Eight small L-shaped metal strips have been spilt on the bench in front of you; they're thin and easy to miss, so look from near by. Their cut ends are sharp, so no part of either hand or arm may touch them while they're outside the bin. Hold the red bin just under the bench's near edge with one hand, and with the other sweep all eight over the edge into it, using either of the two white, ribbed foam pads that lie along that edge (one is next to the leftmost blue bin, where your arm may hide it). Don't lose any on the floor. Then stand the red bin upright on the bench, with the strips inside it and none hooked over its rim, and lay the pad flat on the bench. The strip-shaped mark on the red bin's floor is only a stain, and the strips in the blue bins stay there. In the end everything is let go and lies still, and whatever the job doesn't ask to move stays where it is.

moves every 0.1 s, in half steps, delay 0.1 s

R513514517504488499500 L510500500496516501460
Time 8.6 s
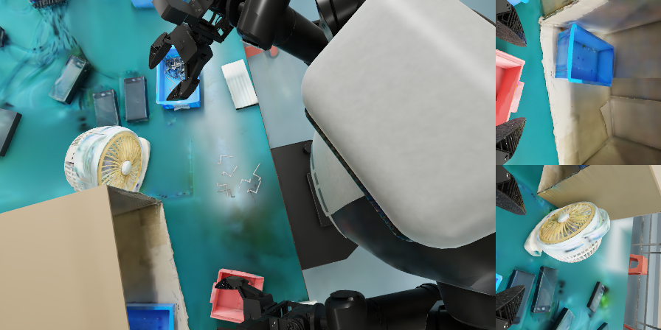C578 R443654328429559461452501588093e561644344 L476689195420560496493498600092e609637209

R526530534507476497500 L519500498493532505460
R534544555509476494500 L529506489489536504460
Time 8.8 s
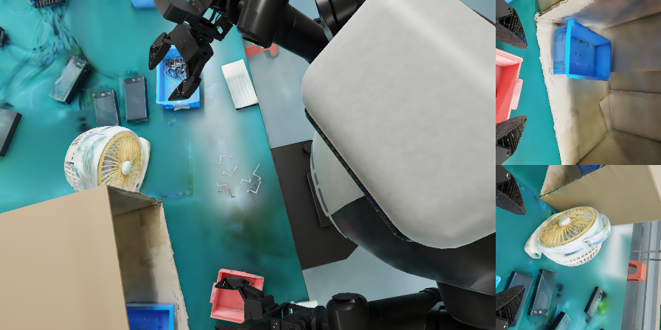C578 R445656330433559455443499582093e563643347 L477688196418558504505500600071e612635204

R536546556511476494500e537462564 L531510490487536502471e528456408
R534544554511474494500e531458569 L530508492489536502486e521454412
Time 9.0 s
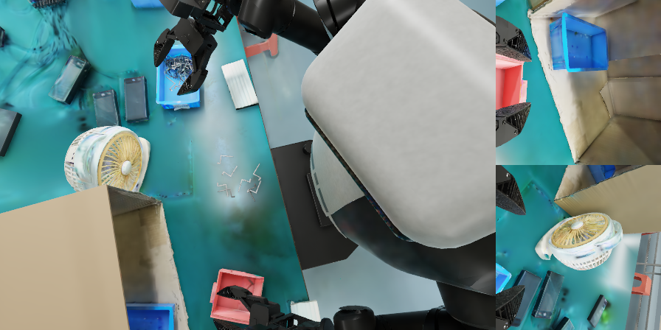C578 R448660334438561451435497576093e566639352 L480689196419557512517504598049e615631196

R536544556511474494500 L531508490489538504493
R535542552509474494500 L531510490489538504500
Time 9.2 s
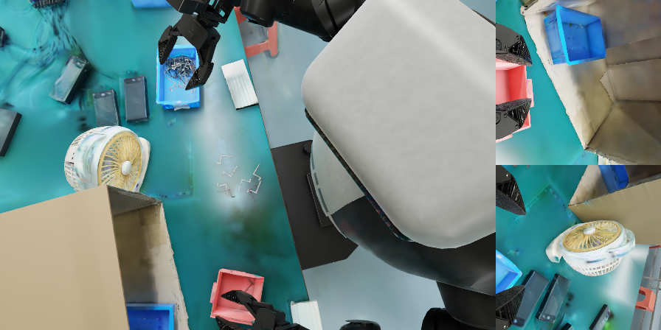C578 R451663338443564448430495571093e568636357 L481688196419556520528506596044e616628189

R535544552509474494500 L531510488487536502500
R535542552509474494500 L529508487487536504500
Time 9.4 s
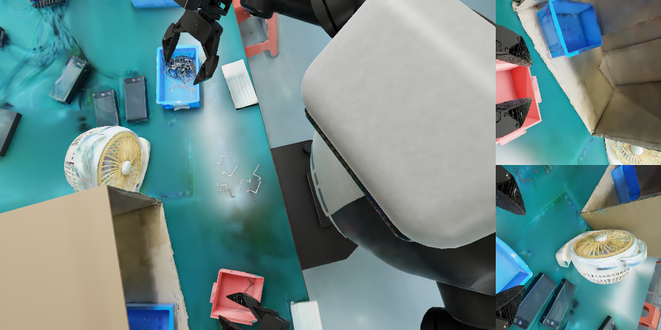C578 R455667343451567444421494561093e570633362 L485689195423555531543511589043e616624182

R535542552509474494500e501466547 L529506489489536504500
R535540550511474496500e497466546 L529510489489536502500
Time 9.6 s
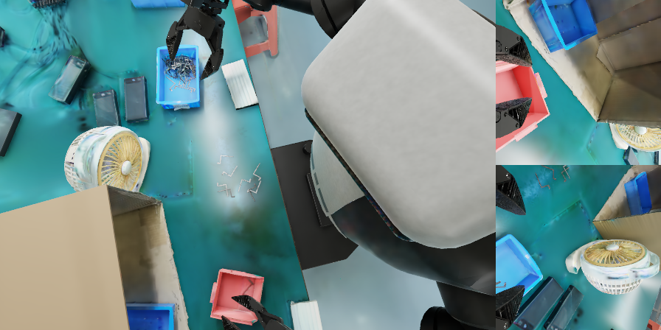C578 R459671348458569441415493552093e570630367 L488689195426555539555515582043e616621177

R535542550511472496500 L527506489489536504500
R535542550509472494500 L527506489489536504500
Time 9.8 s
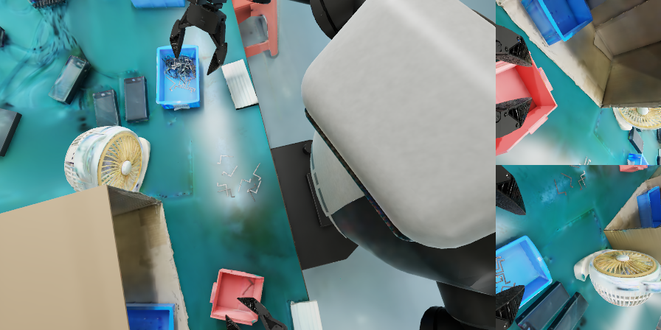C578 R462675352465572440410491543093e569627371 L490689195431555547565519573043e614618172

R533540549509474494500 L525506488489536504500
R534540547509474494500 L523504488489536506500
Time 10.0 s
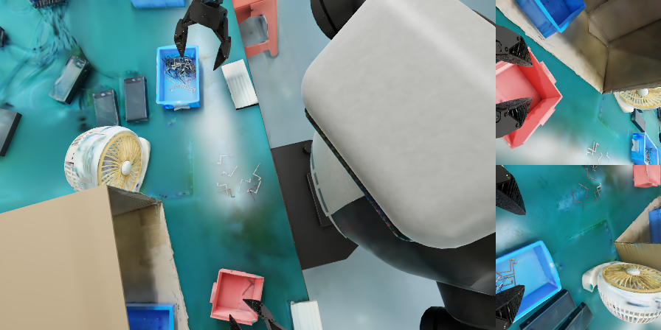C578 R465679357472575440406491533093e567625374 L493689195437556554574522563043e612617168

R536542546509474494500 L523504488489536506500
R534540547509474496500 L526508491489538504500
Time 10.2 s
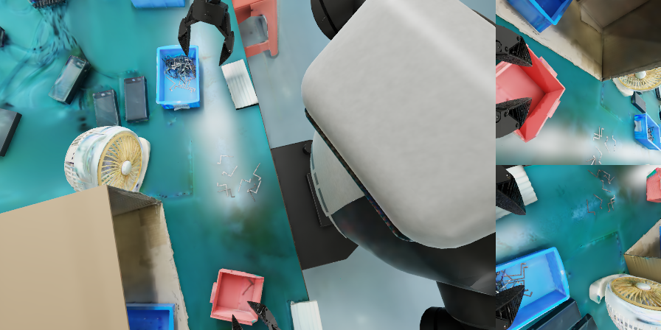C578 R469682361479577440403492523093e564623377 L496689194443556560581527552043e609616164

R534540547509472496500e468466541 L524510490489538504500
R532540547509472494500e463462542 L522512490489536504500
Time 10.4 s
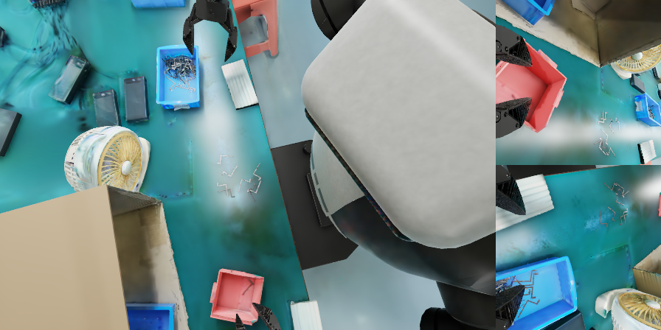C578 R472686366486579440401492513093e561620381 L499690194451557566587530539043e605615161

R536540548509472494500 L524512490489536504500
R538540544507474493500 L524512492491536504500
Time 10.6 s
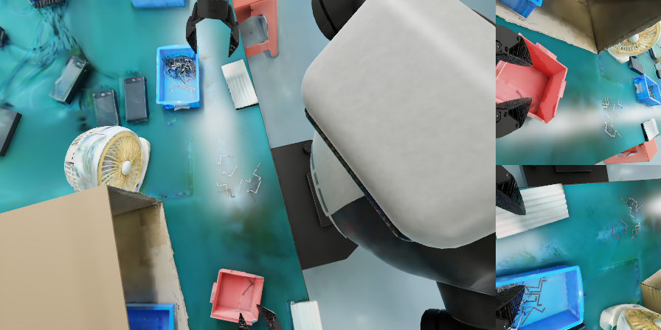C578 R476690371494581442400494501093e557617384 L501691193459559570591532526043e601615158

R532540545509474494500 L522514492491536504500
R529536542509474496500e452470527 L520514492491534504500
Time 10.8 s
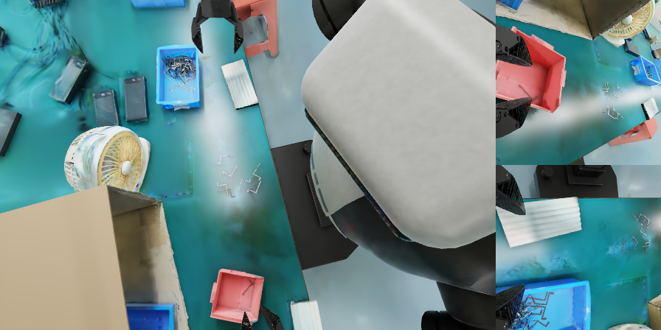C578 R479693374499583444400495494093e554616386 L503692193465560572593534516043e598615156

R522528535507480497500e457470524 L516512493491528504500
R523524531507484495500 L513510494493522503500
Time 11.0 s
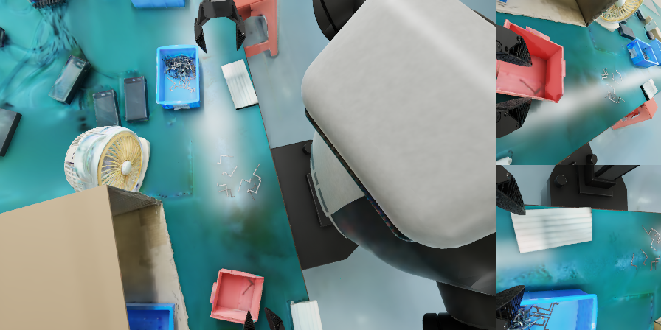C578 R482697379506584447401496483093e549613388 L506693192474562574593537502043e593616155

R515516517503490496500 L507506495496512501500
R508512514502492498500 L505506495496510501500
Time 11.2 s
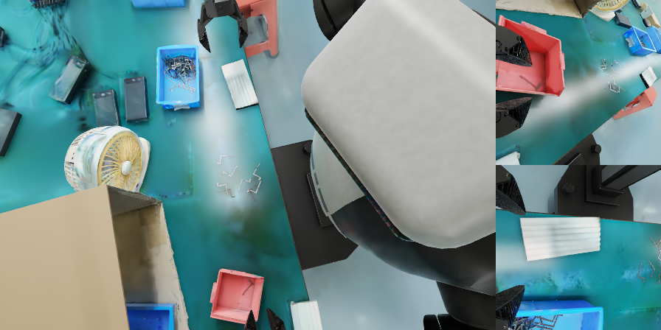C578 R484699381509585448402498479093e546612389 L507694192478563574593537496043e591616154

R508512514502492498500 L509504498498512502500
R508512514504492499500e480484510 L507504497498512502500
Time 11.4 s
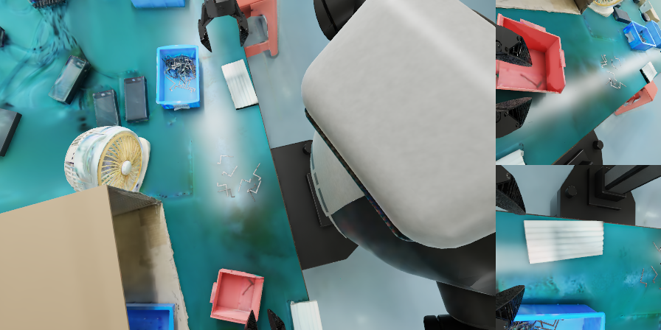C578 R484699382510585449403498477093e545612389 L508694192480564574592537493043e590616154

R506508511502494498500e482482511 L505506497498510502500
R512508511502494498500 L503504496498508502500
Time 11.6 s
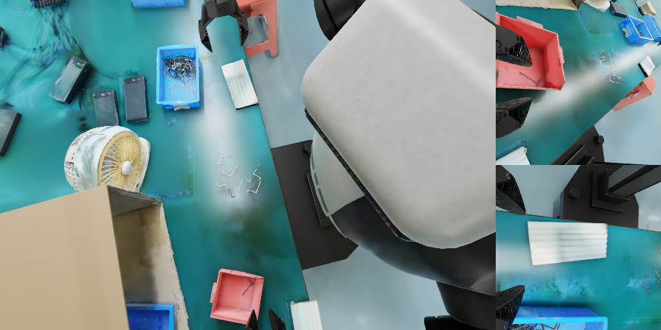C578 R484700383511586450403498475093e543611390 L508694192483564575592538489043e588617154

R511510508502494498500 L502504498498506500500
R504506509 L504504499498506500500
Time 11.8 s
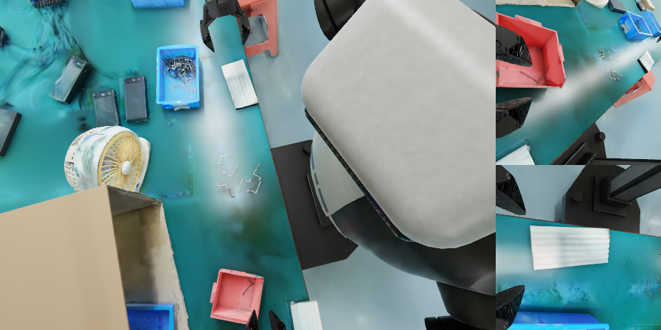C578 R486701384513586451404499473093e542610391 L509695191484565575591538486043e587617154

R502506509502496500500 L504504499498506502500
R504506509502494498500 L504504499498506502500
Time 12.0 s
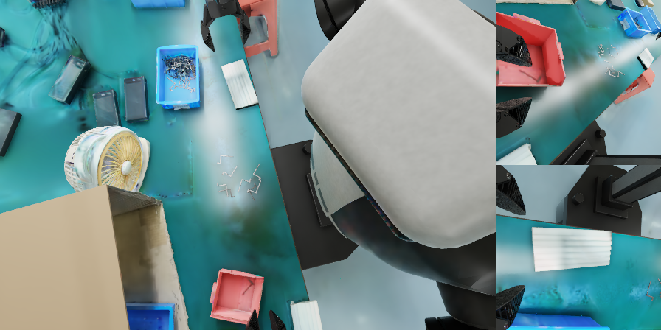C578 R487702385514586452404499471093e541610390 L509695191486565575591538483043e586617153

R501502504
hold
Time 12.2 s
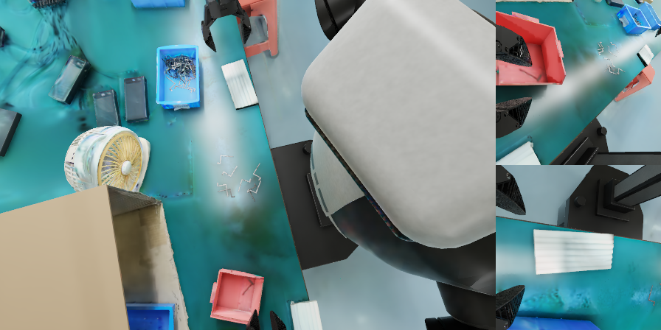C578 R487702385515587452405500469093e540610390 L509695191487565574590539482043e586617153

hold
hold
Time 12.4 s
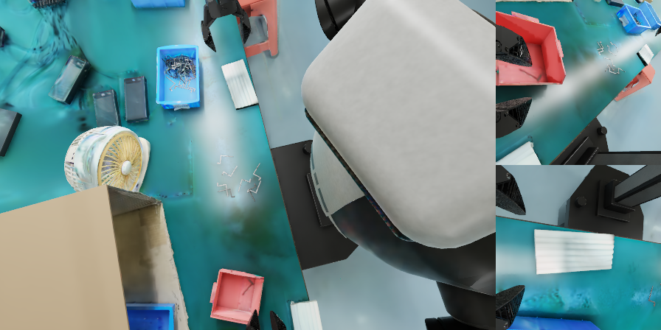C578 R487702385515587452405500469093e540610390 L509695191487566574590539482043e586618154

R504518480 L499518518500498500500
R507532465 L498532532
R512536458 L499530538502496500500
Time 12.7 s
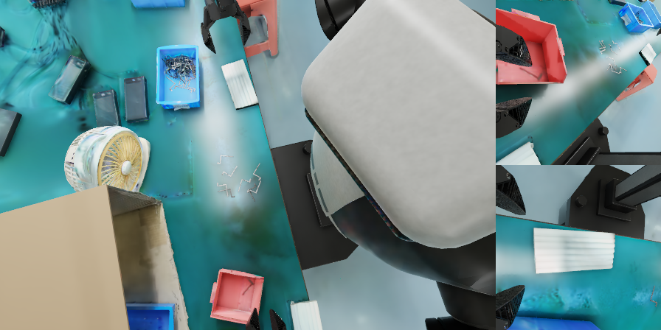C578 R487704383515587453405500469093e540611390 L509698193487566574591538482043e586619155

R509520475 L498514522
R505518485498502500500 L495514513
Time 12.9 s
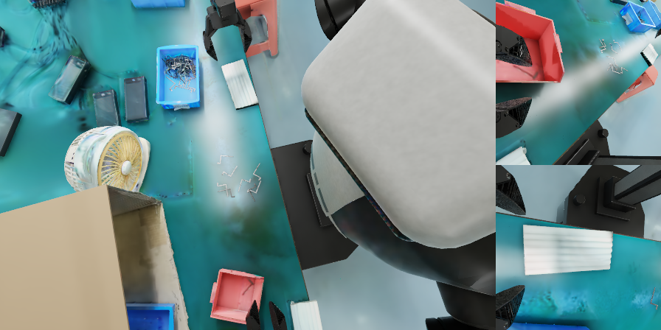C578 R488707380516587453405500469093e542613389 L509701196486566574591538483043e586621156

R502524488 L492520511
R505526487 L491520513
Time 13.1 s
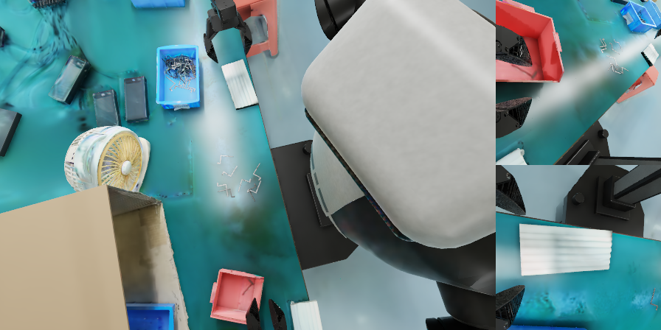C578 R488710378515587452405500470093e542614388 L509703197485566574591538484043e586623158

R500518488 L492516511
R500514492 L492512509
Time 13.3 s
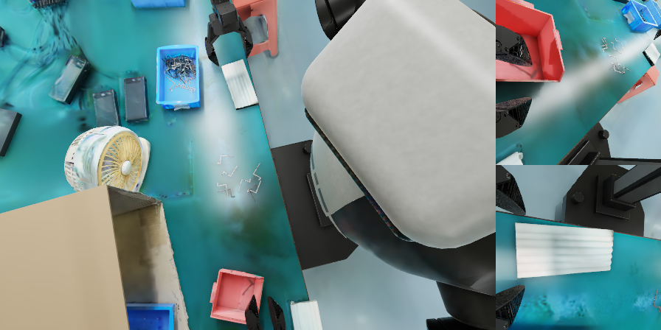C578 R489712377515587452405500470093e542615387 L508705198485566574591538484043e585624159

R499512494 L495510507
R501512494 L495508505
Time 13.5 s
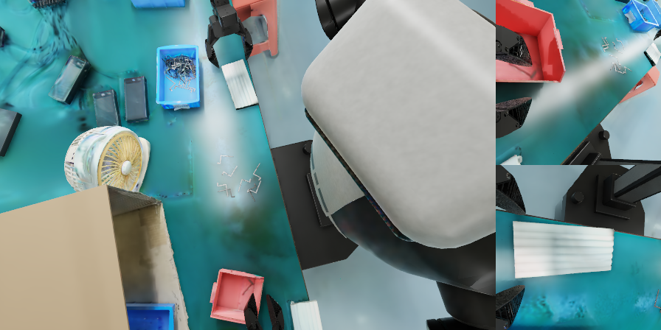C578 R489713377515587452405500470093e541616387 L508706199485566574591539484043e584625159

R502512492 L495508505
R502512492 L497508506
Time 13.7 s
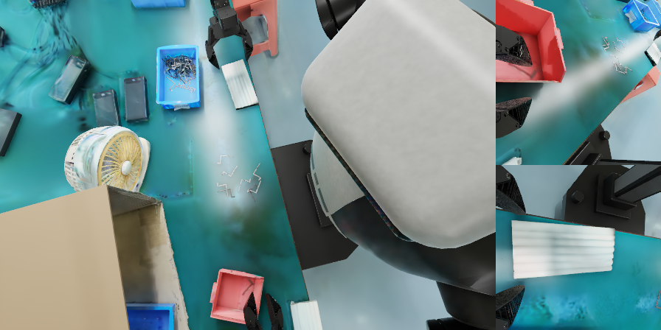C578 R489714376515587452405500470093e541616387 L507706199485566574591538484043e584625160

R501510494 L497508506
R499506496 L497506504
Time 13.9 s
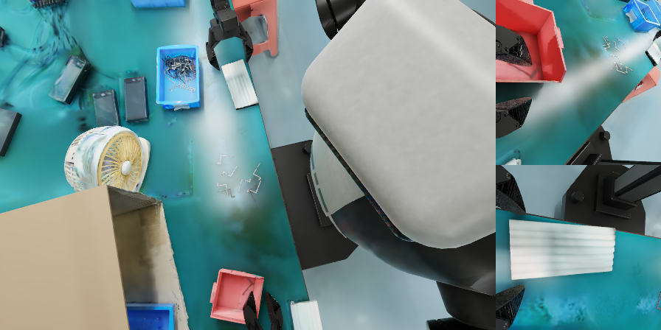C578 R489715376515587452405500470093e541617386 L507708200485566574591538484043e583626160

R498502498 L498502502
hold
